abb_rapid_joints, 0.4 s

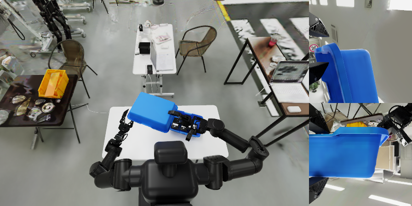R joints -38 -73 51 -125 24 -20 -6, 408 -35 548, 39 92 0, -1 0 100, 80. L joints -9 42 -32 -78 28 -66 -2, 472 230 504, 67 -44 60, -38 -90 -23, 50. Camera -133 47 1540, 55 1 -84, -3 -100 -2
T_ROB_R: MoveAbsJ [-38.3,-73.1,50.7,-124.9,24.0,-19.6,-5.9], vmax, fine, tool0;
T_ROB_R: g_MoveTo 80.2;
T_ROB_L: MoveAbsJ [-9.0,41.8,-31.7,-77.8,28.2,-66.5,-2.2], vmax, fine, tool0;
T_ROB_L: g_MoveTo 49.7;

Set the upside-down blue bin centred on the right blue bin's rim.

T_ROB_R: g_MoveTo 38.7;
T_ROB_L: MoveAbsJ [-10.5,39.0,-34.2,-68.9,32.6,-72.0,-8.3], vmax, fine, tool0;
T_ROB_L: g_MoveTo 49.9;
